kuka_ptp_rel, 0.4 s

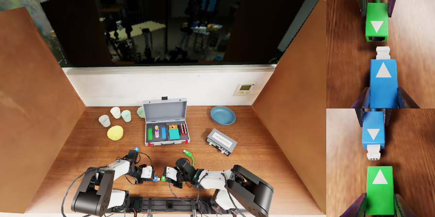R joints 50 80 16 14 -23 -25, 129 11 19, 6 70 -71, 99 -11 -2, 24. L joints -8 79 20 -31 44 87, 132 112 17, -10 -69 -71, -99 9 4, 24. Camera -75 20 878, 68 2 -74, 1 -100 -2

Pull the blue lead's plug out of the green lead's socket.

R: PTP_REL {A1 -3.07, A2 -2.95, A3 -0.10, A4 -3.11, A5 -2.41, A6 -2.76}
R: GRIP(0.0)
L: PTP_REL {A1 2.76, A2 1.44, A3 1.86, A4 -3.25, A5 0.55, A6 4.05}
L: GRIP(0.0)
